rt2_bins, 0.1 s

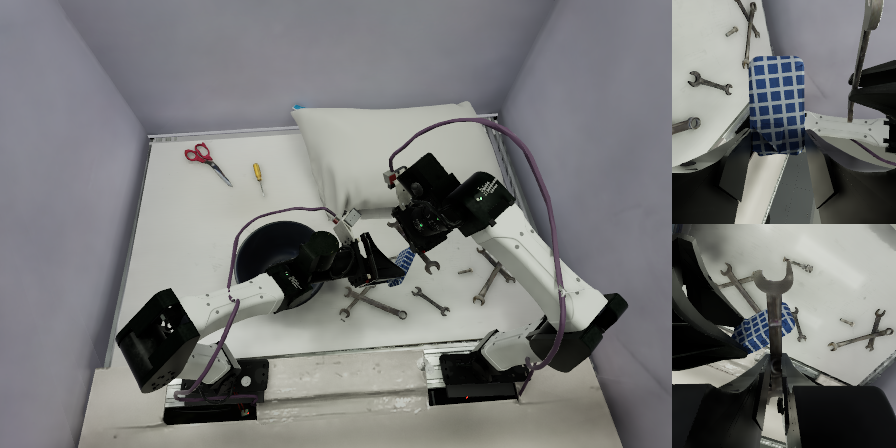R 214 -128 261, 31 20 -93, 53 -85 -1, 12. L 180 -84 189, 26 -92 -29, -13 -33 93, 53. Camera -111 41 969, 47 -1 -88, -3 -100 -1

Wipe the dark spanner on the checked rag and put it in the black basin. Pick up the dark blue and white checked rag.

0 128 128 128 128 128 128 255 128 128 128 128 128 129 220
